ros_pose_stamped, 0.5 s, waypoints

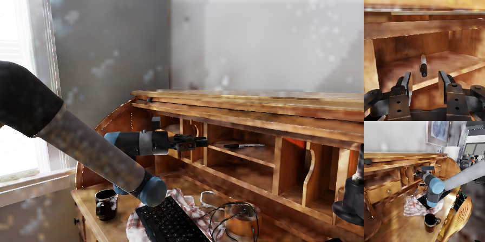R 815 44 266, 84 -54 -1, -54 -84 0, 31. Camera 338 -492 457, 59 79 -17, 80 -60 -2
pose: {position: {x: 0.8145, y: 0.0436, z: 0.2662}, orientation: {x: 0.683, y: -0.200, z: 0.674, w: 0.197}}
gripper: {position: 0.0305}

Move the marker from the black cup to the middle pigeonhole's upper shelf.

finished: true
